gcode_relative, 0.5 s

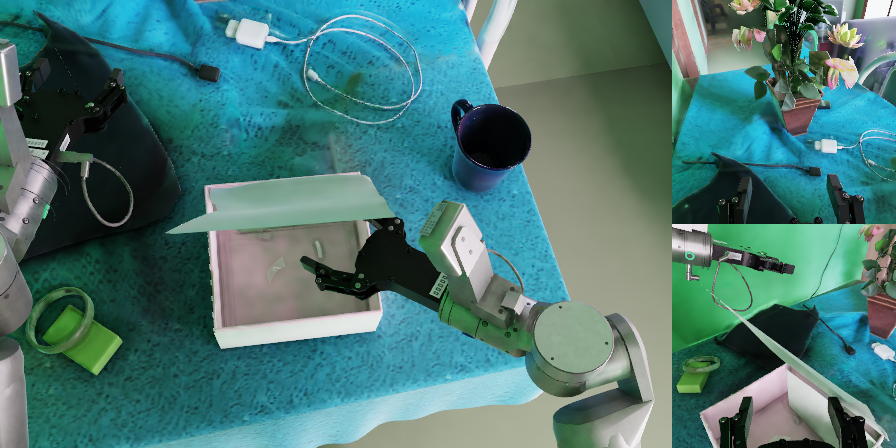R 418 -35 192, 52 81 -25, 84 -54 -1, 70. L 576 228 251, 95 -14 -26, -15 -99 1, 70. Camera 149 3 852, 39 -6 -92, -2 -100 5

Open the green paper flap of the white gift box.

T1 G91 G1 X57.0 Y7.9 Z22.1 A-3.1 B1.8 C2.7 S70.2
